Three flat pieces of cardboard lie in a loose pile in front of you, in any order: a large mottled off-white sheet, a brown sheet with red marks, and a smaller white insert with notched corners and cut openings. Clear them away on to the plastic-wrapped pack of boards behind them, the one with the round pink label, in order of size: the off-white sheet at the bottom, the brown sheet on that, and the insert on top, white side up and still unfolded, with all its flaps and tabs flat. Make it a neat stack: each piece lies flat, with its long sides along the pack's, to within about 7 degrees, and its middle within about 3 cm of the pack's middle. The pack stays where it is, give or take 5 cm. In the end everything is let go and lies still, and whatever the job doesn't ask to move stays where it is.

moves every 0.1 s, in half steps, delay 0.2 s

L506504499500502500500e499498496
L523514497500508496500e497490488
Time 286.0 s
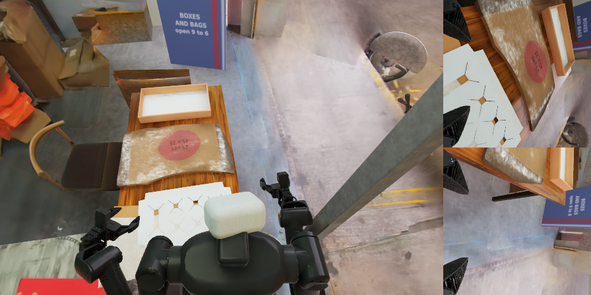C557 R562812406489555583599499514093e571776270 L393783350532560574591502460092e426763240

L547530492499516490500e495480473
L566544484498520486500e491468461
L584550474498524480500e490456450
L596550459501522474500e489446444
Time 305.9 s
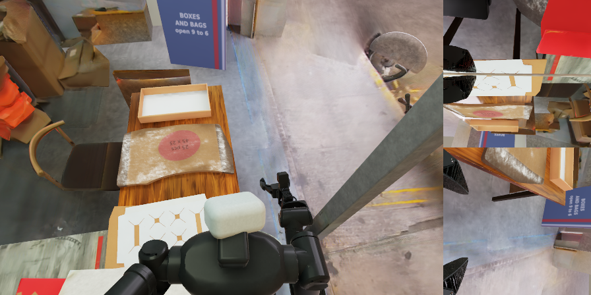C557 R562812406489555583599499514093e571776270 L401789250483556581494418556002e415671220

L517570595518504498499e498586466
L518570615522504499499e498600468
L516568635526504501499e497614471
L518564651526504501499e498624480
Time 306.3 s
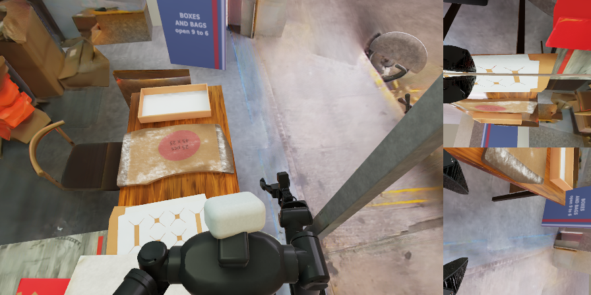C557 R562812406489555583599499514093e571776270 L404802265485548586495412548002e415685214

L518554665528504499499e497630492
L518540678528504501499e498634504
L517526686528504501499e498634516
L517508689530502502499e499630528
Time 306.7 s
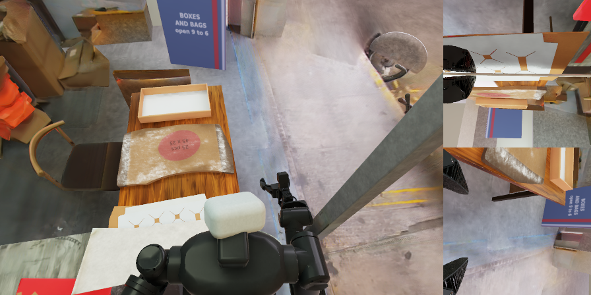C557 R562812406489555583599499514093e571776270 L407815300487531594497405531002e415712213

L515492687528502503499e499624538
L514480677526502503499e500612546
L512466667526502501499e500600552
L510460648524500501499e499588554
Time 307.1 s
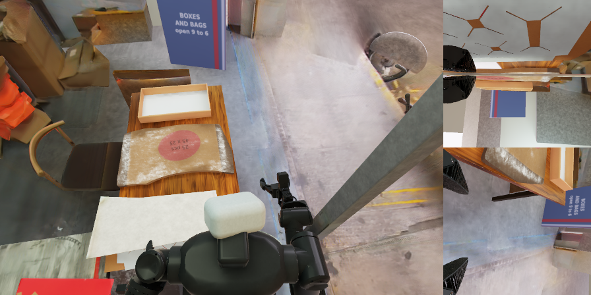C557 R562812406489555583599499514093e571776270 L410815332488516598498401516002e415732218

L506456628520500502499e500572550
L507458604516500502499e499554544
L505464575512500501499e498538534
L505476545508502501499e499522522
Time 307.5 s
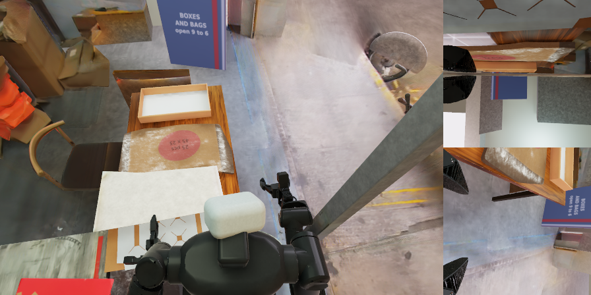C557 R562812406489555583599499514093e571776270 L411807359487503599499400502002e415747228

L502486520e499510510
L499494508
L500498504
L500496504
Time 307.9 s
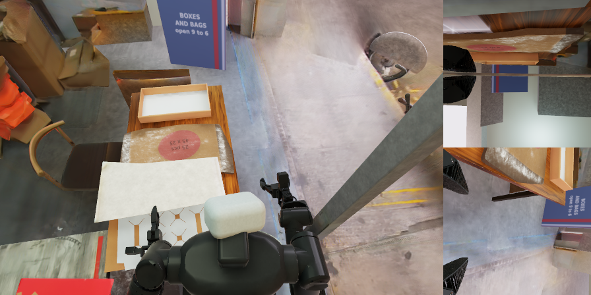C557 R562812406489555583599499514093e571776270 L412805362488500599499400500002e415751231

L500496502
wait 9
L499504506e503506504
L498518518498498500499e506518515
L495538538e510536533
L497554558496496500499e514552552
L500562579494496499499e518562569
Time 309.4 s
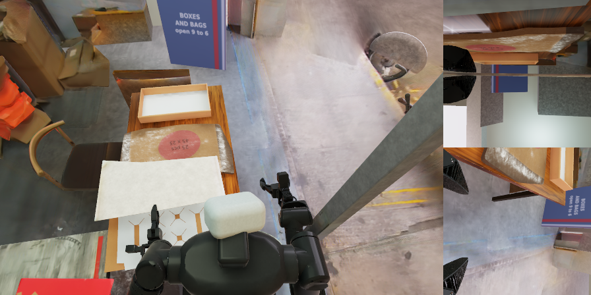C557 R562812406489555583599499514093e571776270 L411809368487501599500400501002e417756237

L504564597494498499499e520566585
L508562614494498499499e522564601
L513556626494500497499e522560614
L520544635494500497499e523550622
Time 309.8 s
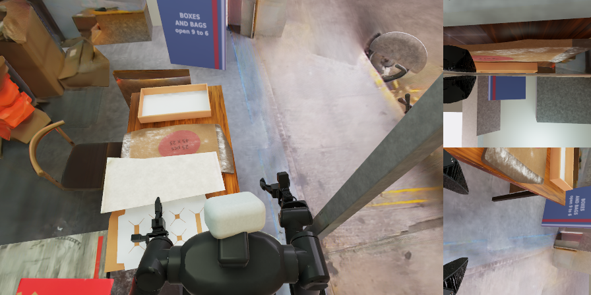C557 R562812406489555583599499514093e571776270 L411820385485505599500400505002e420766251

L521532640494500499499e525538626
L527518638494502499499e523526626
L526508630494502499499e522514618
L524498616496502501499e519504605
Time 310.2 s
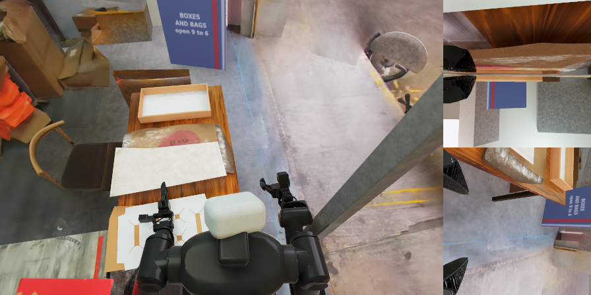C557 R562812406489555583599499514093e571776270 L415828415486510599500401510002e424774276

L522494597496502501499e517498589
L517494573e512496566
L513496544498502500499e507496539
L508502515e504498515
